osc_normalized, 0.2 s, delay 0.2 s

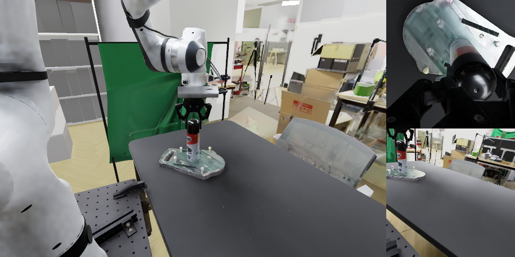R 414 334 180, 0 0 -100, -94 34 1, 51. Camera 152 -287 491, 35 83 -43, 92 -39 0

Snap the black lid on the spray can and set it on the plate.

[-0.013, -0.008, -0.008, 0.000, 0.000, 0.000, -1.00]
